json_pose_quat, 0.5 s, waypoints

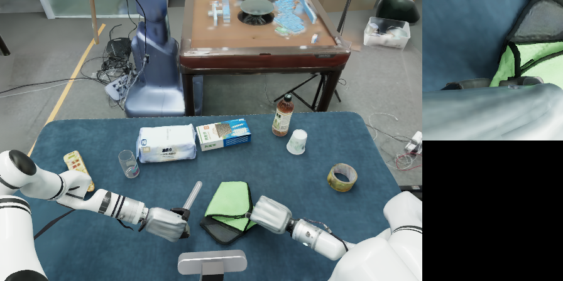R 325 -173 45, 25 16 -96, 44 86 26, 0, tips 0 106 108, -12 115 137, -19 82 91, -37 86 78, -52 84 64. L 309 80 101, 58 -28 -77, -43 -90 0, 18, tips -30 95 114, -25 112 151, -7 82 92, 3 93 75, 22 93 73. Camera -70 -14 910, 65 -2 -76, -4 -100 -1
{"right": {"position": [0.325, -0.173, 0.045], "rotation": [0.102, 0.243, 0.959, 0.108], "gripper": 0.000, "thumb": [0.000, 0.106, 0.108], "index": [-0.012, 0.115, 0.137], "middle": [-0.019, 0.082, 0.091], "ring": [-0.037, 0.086, 0.078], "little": [-0.052, 0.084, 0.064]}, "left": {"position": [0.309, 0.080, 0.101], "rotation": [0.078, 0.916, -0.209, 0.332], "gripper": 0.018, "thumb": [-0.030, 0.095, 0.114], "index": [-0.025, 0.112, 0.151], "middle": [-0.007, 0.082, 0.092], "ring": [0.003, 0.093, 0.075], "little": [0.022, 0.093, 0.073]}}

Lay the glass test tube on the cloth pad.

{"right": {"rotation": [0.103, 0.242, 0.959, 0.109], "thumb": [0.000, 0.106, 0.109]}, "left": {"position": [0.324, 0.016, 0.104], "rotation": [0.083, 0.913, -0.224, 0.331], "gripper": 0.000}}
